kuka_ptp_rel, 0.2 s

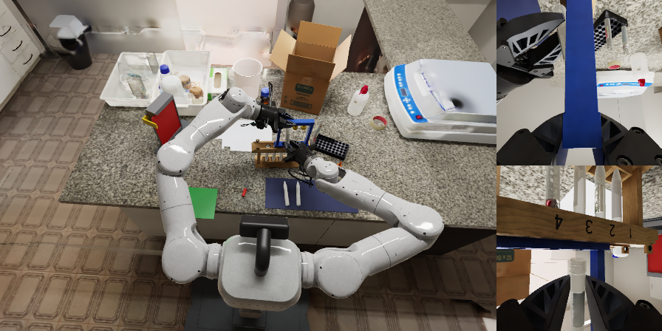R joints 21 -25 -33 -118 -85 -1 18, 538 -97 190, 80 52 -29, -55 84 -1, 15. L joints -20 -70 21 -57 87 -13 53, 559 -105 288, 10 -91 -41, 99 10 1, 20. Camera -166 30 1079, 54 3 -84, 8 -100 1

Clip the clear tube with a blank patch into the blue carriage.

R: PTP_REL {A1 -1.71, A2 -0.53, A3 -0.31, A4 0.51, A5 -1.89, A6 3.72, A7 0.39}
R: GRIP(0.0)
L: PTP_REL {A1 0.06, A2 -0.07, A3 0.01, A4 0.17, A5 0.02, A6 0.02, A7 0.10}
L: GRIP(0.0)
